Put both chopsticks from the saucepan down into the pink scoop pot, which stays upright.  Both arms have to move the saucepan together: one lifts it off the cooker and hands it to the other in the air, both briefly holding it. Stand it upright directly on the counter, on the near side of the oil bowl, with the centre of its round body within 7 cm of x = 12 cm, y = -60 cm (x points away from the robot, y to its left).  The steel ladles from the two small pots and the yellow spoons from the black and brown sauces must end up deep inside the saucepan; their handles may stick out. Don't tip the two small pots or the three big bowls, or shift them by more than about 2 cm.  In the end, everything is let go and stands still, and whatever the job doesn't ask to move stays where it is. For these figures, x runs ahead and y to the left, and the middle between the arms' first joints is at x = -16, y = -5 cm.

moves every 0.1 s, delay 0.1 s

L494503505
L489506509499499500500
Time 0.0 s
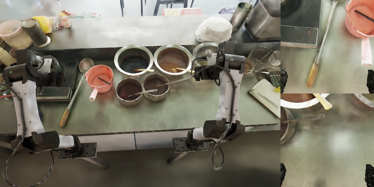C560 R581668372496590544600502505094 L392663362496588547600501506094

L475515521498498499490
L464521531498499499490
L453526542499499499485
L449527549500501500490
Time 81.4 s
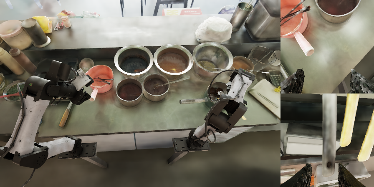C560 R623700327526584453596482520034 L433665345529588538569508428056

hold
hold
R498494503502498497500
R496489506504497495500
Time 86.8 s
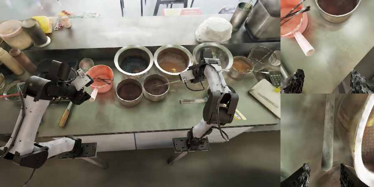C560 R575706396487593534470463588037 L433665345529588538569508428056

R501519511500504498500
R502511507501503498500
R502509502500503498500
R502510498498503498491
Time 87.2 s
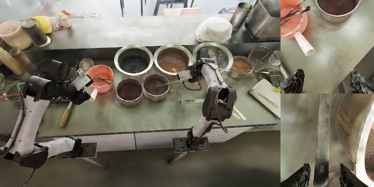C560 R575709400488592537471462588037 L433665345529588538569508428056

R502511496497503499491
R502511495497503499494
R501511495497503499500
R501509496497502499500
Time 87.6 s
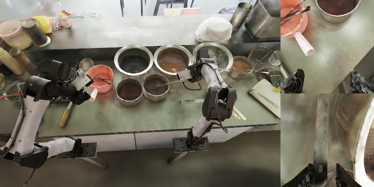C560 R575710400489593536472462588028 L433665345529588538569508428056

R501505498
R501502499499501499472
R501500499500501500472
R500500499500500500486
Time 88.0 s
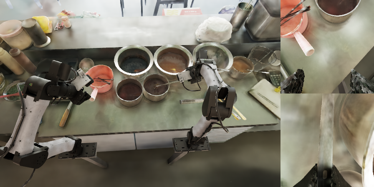C560 R575711400490593535473464589015 L433665345529588538569508428056

R500500499500500500486
R500500499500500500486
R503493499
R506487500
R510470501500499503490
R513452502500499506490
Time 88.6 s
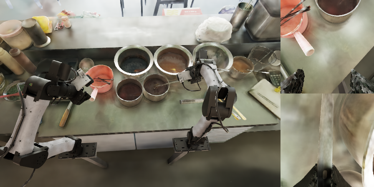C560 R575710400490593534473464589015 L433665345529588538569508428056

R512439502500499509490
R505438497498498513490
R495454490495496514490
R491469486493495513490
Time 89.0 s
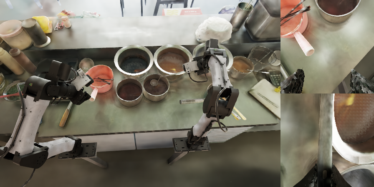C560 R582690405487591540477458588015 L433665345529588538569508428056

R489485484493495511490
R490492486494496508490
R492494489496497507490
R494493493498497506490
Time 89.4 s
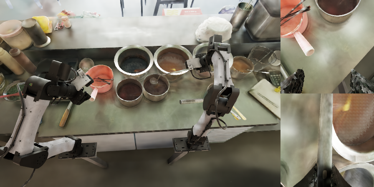C560 R580689402482592534478463590015 L433665345529588538569508428056

R494491496500497505490
R495491497500497505490
R496492497501498504490
R496496497500498503490
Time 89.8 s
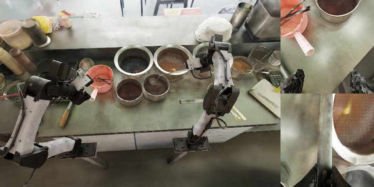C560 R580687401479592534477462590015 L433665345529588538569508428056

R497499498
R498499499
hold
hold
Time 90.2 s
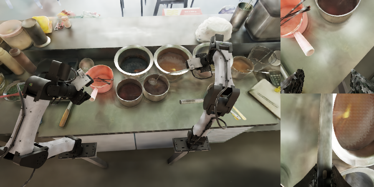C560 R579686401477592533477462590015 L433665345529588538569508428056

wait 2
R506499495500503500490
R511498490500506500490
R522495477500513499490
R529493464500518499490
R540487448500525498490
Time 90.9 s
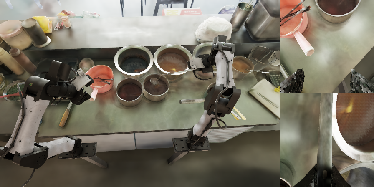C560 R584688396479592532484464592015 L433665345529588538569508428056

R549482441502530497490
R554485435500534496490
R554491432498535497490
R552495432497534498490
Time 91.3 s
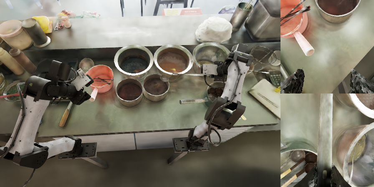C560 R603681379492591541514461591015 L433665345529588538569508428056

R552498431496534498490
R551499431496534499490
R549500431496533499490
R548502431496533499490
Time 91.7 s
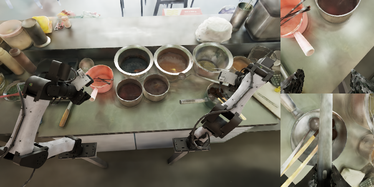C560 R623679359508591540546461580015 L433665345529588538569508428056

R547503432496532499490
R547503433496532498490
R548503434497532498490
R551505435497532498490
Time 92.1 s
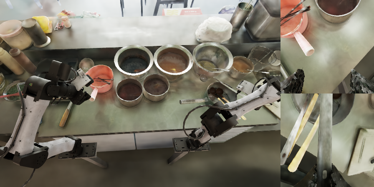C560 R639680337520592533571463559015 L433665345529588538569508428056

R556505436497532498490
R553509445493531495490
R551512453489529492490
R533519475482521490490
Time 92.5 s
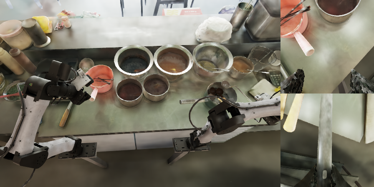C560 R654684319527594521587467536015 L433665345529588538569508428056

R519525492477515490490
R507530505474510491490
R502525509474507489490
R505513502478508486490
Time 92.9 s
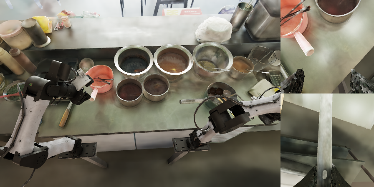C560 R655695323528596500588474539015 L433665345529588538569508428056

R507505497482508485490
R508499486484508487490
R508497481486508490490
R507496479488507492490
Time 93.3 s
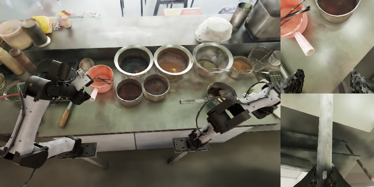C560 R655697327534594494587471540014 L433665345529588538569508428056

R506496481490506492490
R505497483491505493490
R505497484491505493490
R504496485491504494490
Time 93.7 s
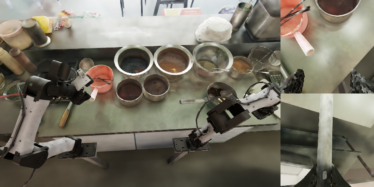C560 R655698325536593491587470539014 L433665345529588538569508428056

R503495487492503495490
R503495489494503496490
R501496493496501498490
R501497500
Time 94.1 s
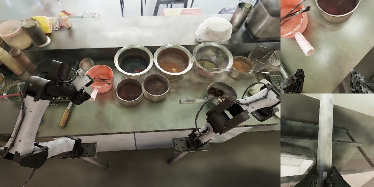C560 R657697321539590481587470538014 L433665345529588538569508428056

R500498504
R500498505503499500490
R500498505503499500490
R500499505503499500490
R500499504503499500490
R500499504
R500499503
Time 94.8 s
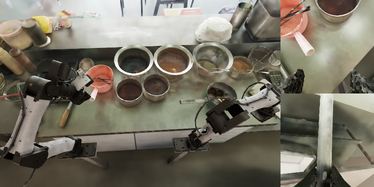C560 R657696321540590481587469538014 L433665345529588538569508428056

R500500503
hold
hold
hold
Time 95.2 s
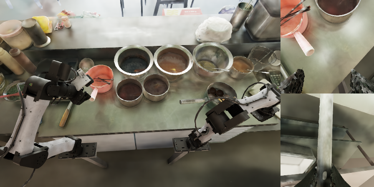C560 R656697321540590483587469538014 L433665345529588538569508428056

hold
hold
R501499500500500500522
R501499500500500500522
R501499500500500500518
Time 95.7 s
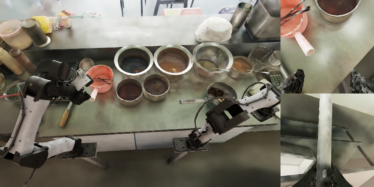C560 R656697321540590483587469538034 L433665345529588538569508428056

hold
hold
hold
R500493500
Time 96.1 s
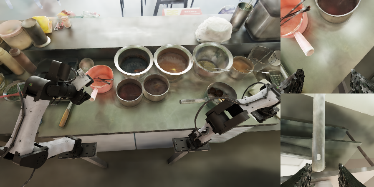C560 R656697322540590483587469538034 L433665345529588538569508428056

R498487501
R494473502
R487465501
R481460501498500504500
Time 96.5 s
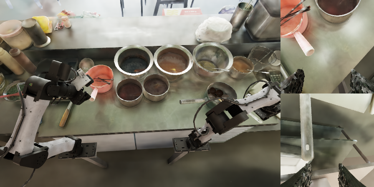C560 R658687323545588486585463538034 L433665345529588538569508428056

R477462500497501506500
R477475498497502508500
R480487496496502509500
R484505494495503511500
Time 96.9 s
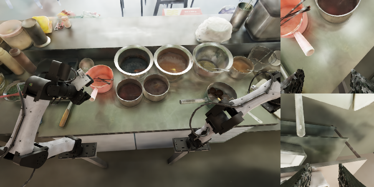C560 R655671325548587489583459538034 L433665345529588538569508428056

R489513495494503511500
R492515496495503509500
R494513497496502507500
R495512496496502506500
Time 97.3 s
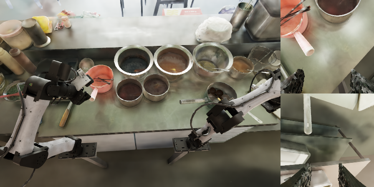C560 R653672324545589487585463538034 L433665345529588538569508428056

R496511496496502506500
R497510497496502505500
R498508497497501503500
R499503498
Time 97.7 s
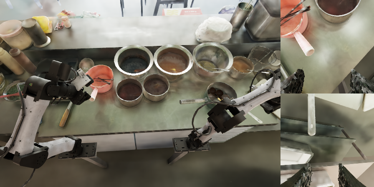C560 R652674324541590485587467538034 L433665345529588538569508428056

R499501498
R499501498
R499501499
R499502499
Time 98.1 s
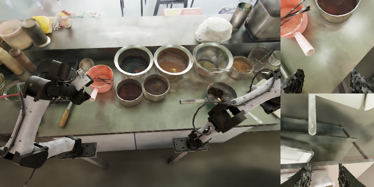C560 R652674324541590484587467538034 L433665345529588538569508428056

R499502499
hold
hold
R500498500
R500498500
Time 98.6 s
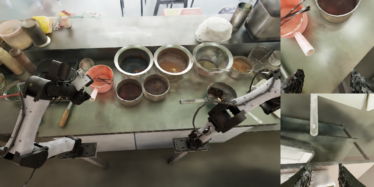C560 R652675324540590484587468538034 L433665345529588538569508428056

R499498500
R499498500
R499498500
hold
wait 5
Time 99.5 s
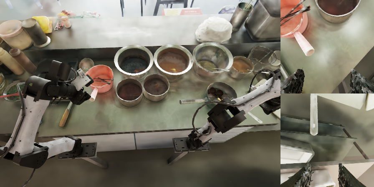C560 R652674324541590484587468538034 L433665345529588538569508428056

hold
hold
hold
hold
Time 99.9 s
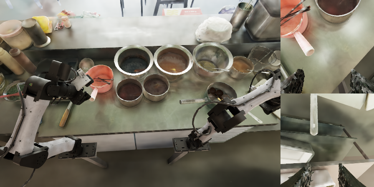C560 R652674324541590484587468538034 L433665345529588538569508428056

done
